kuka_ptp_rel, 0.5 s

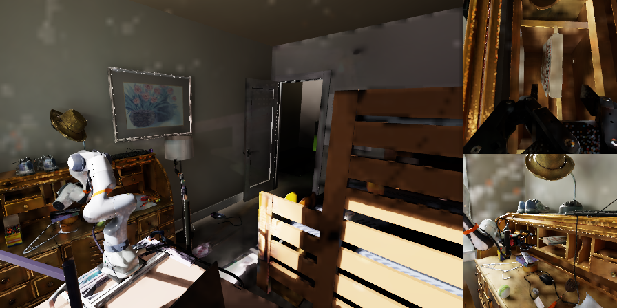R joints -15 36 14 -106 -132 114 56, 771 -189 258, 69 -73 0, 0 0 -100, 55. Camera -1104 565 919, 52 -83 -23, -85 -53 0

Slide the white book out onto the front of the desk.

PTP_REL {A1 -1.58, A2 5.42, A3 -2.36, A4 9.81, A5 -3.40, A6 6.39, A7 -0.96}
GRIP(49.4)
